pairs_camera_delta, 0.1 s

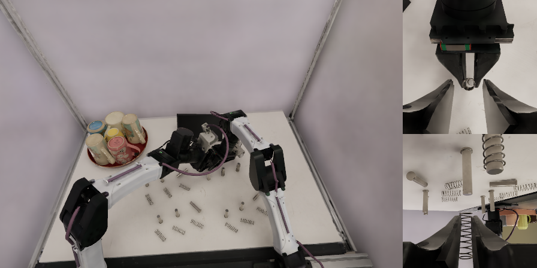R 38 138 900, -38 80 47, 55 60 -58, 14. L 25 105 853, 71 2 71, 55 61 -57, 36. Camera 859, -3 -66 -75

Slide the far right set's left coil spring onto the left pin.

R: position x=+2 y=+2 z=+1 rotation rx=-0.3 ry=+0.1 rz=-0.1 grip=-14 | L: position x=+2 y=+6 z=+5 rotation rx=+0.8 ry=+0.5 rz=-0.5 grip=+1
